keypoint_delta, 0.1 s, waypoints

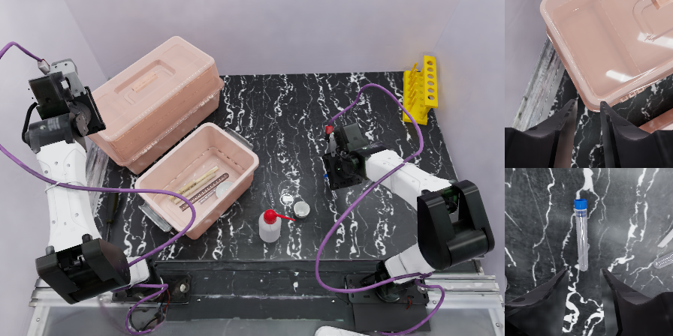R 219 885 459, -10 92 38, 97 1 24, 32. L -411 644 516, -26 59 76, 94 -1 34, 26. Camera 941, -3 86 50, 100 3 0

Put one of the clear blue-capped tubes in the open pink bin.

R500498500498500502507500503 L500500500506501501497500499
